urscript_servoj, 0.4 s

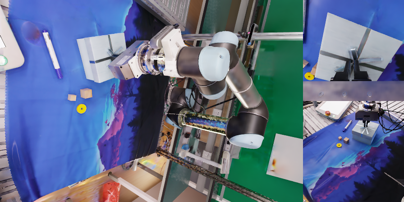R joints -22 -73 87 -103 -90 24, 593 -119 102, -1 0 -100, -72 -70 1, 7. Camera 991 -52 579, -81 11 -58, -59 -17 79
servoj([-0.3842, -1.2706, 1.5134, -1.7961, -1.5740, 0.4108])
rq_move(238)

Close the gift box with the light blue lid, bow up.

servoj([-0.3850, -1.2698, 1.5336, -1.8146, -1.5731, 0.4098])
rq_move(255)
